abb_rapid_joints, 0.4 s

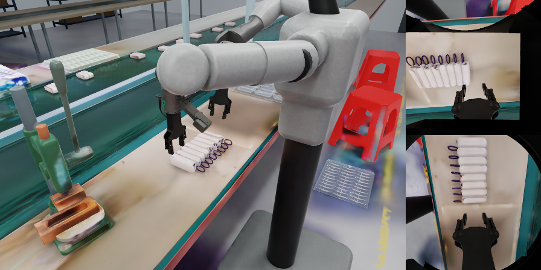R joints 99 28 -116 -105 70 47 21, 338 6 109, -1 30 -95, 100 2 0, 49. L joints -110 66 126 -113 19 -42 -63, 337 280 107, 0 -1 -100, 0 100 -1, 51. Camera -182 887 640, 48 -71 -52, -83 -55 -2
T_ROB_R: MoveAbsJ [98.8,28.0,-115.9,-105.3,69.9,47.2,21.1], vmax, fine, tool0;
T_ROB_R: g_MoveTo 49.3;
T_ROB_L: MoveAbsJ [-109.6,66.4,126.4,-113.4,18.8,-41.7,-63.3], vmax, fine, tool0;
T_ROB_L: g_MoveTo 51.4;

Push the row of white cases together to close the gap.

T_ROB_R: MoveAbsJ [99.0,28.4,-115.8,-105.5,69.9,47.1,21.4], vmax, fine, tool0;
T_ROB_R: g_MoveTo 50.5;
T_ROB_L: g_MoveTo 51.7;
